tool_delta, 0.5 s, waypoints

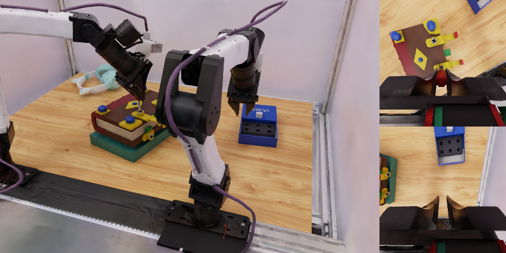R 146 438 811, 18 82 55, 95 -1 -31, 20. L -147 430 895, 49 77 40, 64 -1 -76, 21. Camera 623, 0 52 86, 100 0 0

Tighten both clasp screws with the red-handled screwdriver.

R501500500500500500501 L498500503501500499479
